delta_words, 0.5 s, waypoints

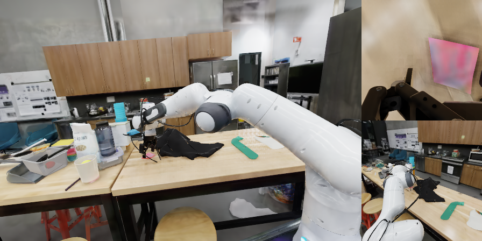R -251 429 856, -15 99 6, 42 1 91, 88. Camera 451, -2 25 97, 100 9 0

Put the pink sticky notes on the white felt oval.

R left 3 down 19 away 8 tipaway 1 cw 1 tipleft 1 open 1
